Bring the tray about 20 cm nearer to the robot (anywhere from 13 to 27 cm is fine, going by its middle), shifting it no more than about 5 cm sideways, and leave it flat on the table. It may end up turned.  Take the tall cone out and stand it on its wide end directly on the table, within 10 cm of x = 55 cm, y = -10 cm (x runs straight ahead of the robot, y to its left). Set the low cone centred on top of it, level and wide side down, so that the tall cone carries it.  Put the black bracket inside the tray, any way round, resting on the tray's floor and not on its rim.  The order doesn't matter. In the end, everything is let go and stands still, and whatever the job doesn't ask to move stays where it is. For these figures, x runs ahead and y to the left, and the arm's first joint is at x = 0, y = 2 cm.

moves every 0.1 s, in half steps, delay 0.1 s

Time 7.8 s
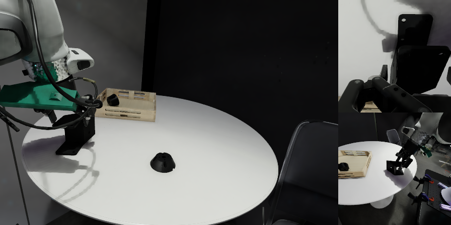C520 R436563367497592538400500493074e401441254

R498500496500500500460
R498498496500500500460
R498498498500500500460
R498498498500500500460
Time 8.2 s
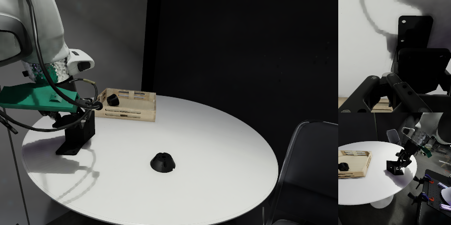C520 R436564367497592538400499493057e401441254

R498498498500500500460
R498498498
R498498498
R498498498
R498498498
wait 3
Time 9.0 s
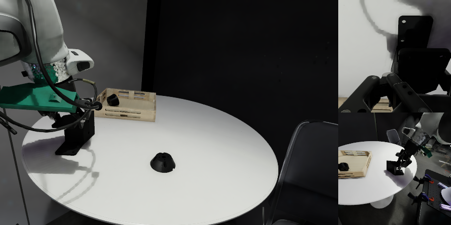C520 R436564367497592538400500492057e401441253

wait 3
R500470500
R500440500
R502416506
R509402511
